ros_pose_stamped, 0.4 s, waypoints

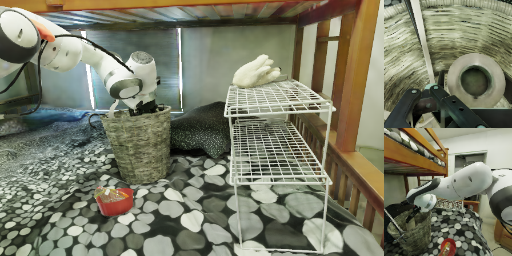R 721 520 198, 29 54 -79, 87 -50 -3, 69. Camera 227 -480 506, 56 77 -30, 81 -59 -2
pose: {position: {x: 0.7206, y: 0.5197, z: 0.1979}, orientation: {x: -0.822, y: -0.468, z: -0.274, w: 0.174}}
gripper: {position: 0.0695}

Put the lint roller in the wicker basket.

pose: {position: {x: 0.7132, y: 0.5132, z: 0.2127}, orientation: {x: -0.820, y: -0.472, z: -0.273, w: 0.176}}
gripper: {position: 0.0825}
